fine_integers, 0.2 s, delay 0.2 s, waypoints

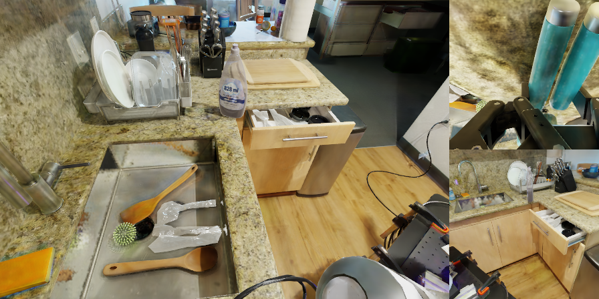R 273 620 189, 48 35 -81, -49 87 8, 51. Camera 262 617 680, 58 -44 -68, -59 -81 2
27298,61995,18919,-6178,24618,3089,5116

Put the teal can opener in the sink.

27423,61208,20461,-6282,24595,2801,1052
